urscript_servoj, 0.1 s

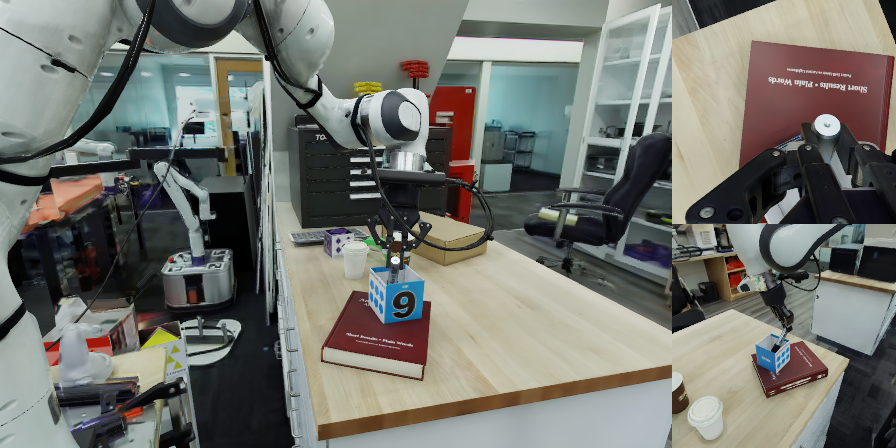R joints 10 30 10 -91 -16 104 -32, 591 146 181, -22 -28 -93, -85 53 4, 21. Camera 233 -439 464, 35 89 -28, 93 -37 -1
servoj([0.1703, 0.5318, 0.1804, -1.5869, -0.2787, 1.8069, -0.5659])
rq_move(195)

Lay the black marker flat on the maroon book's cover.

servoj([0.0285, 0.3107, 0.2232, -1.8351, -0.1316, 2.0218, -0.8216])
rq_move(255)
